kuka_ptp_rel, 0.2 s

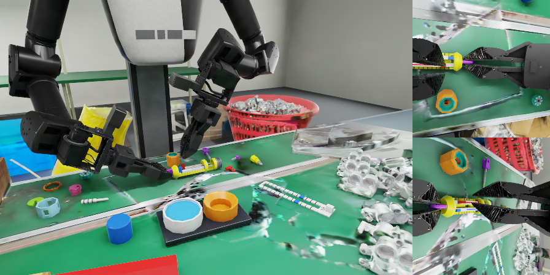R joints 19 -23 13 -89 12 -18 65, 203 -54 19, 1 87 -50, 100 -2 -2, 6. L joints -8 32 -58 -129 -34 66 -69, 193 3 67, -14 -44 -89, -99 4 14, 10. Camera 835 -222 366, -85 39 -34, 42 91 -2

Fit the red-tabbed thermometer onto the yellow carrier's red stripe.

R: GRIP(0.0)
L: PTP_REL {A1 7.58, A2 2.52, A3 10.92, A4 -4.20, A5 5.41, A6 -3.07, A7 3.04}
L: GRIP(14.6)
